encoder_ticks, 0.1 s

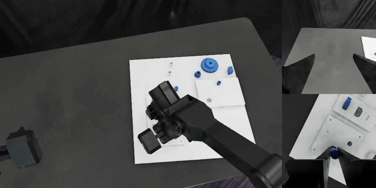R joints 19 104 69 -41 0 0, 359 -127 50, 24 8 -97, 32 -95 0, 13. L joints -1 71 75 -44 0 -1, 357 241 291, 77 -2 -64, -1 -100 2, 86. Camera 152 -6 749, 44 -10 -89, -25 -97 -1
2267,3232,2837,1586,2049,2048,13,2035,2854,2900,1549,2051,2035,86

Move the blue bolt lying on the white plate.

2270,3238,2840,1585,2052,2050,8,2035,2854,2900,1549,2051,2035,86
